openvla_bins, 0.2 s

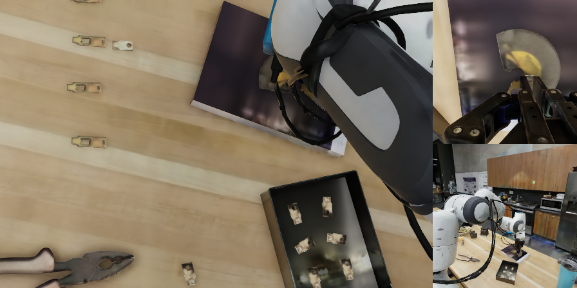R 120 -90 776, -25 28 93, 27 -90 34, 11. Camera 695, 26 -28 -92

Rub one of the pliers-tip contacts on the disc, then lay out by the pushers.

124 131 124 129 130 129 0
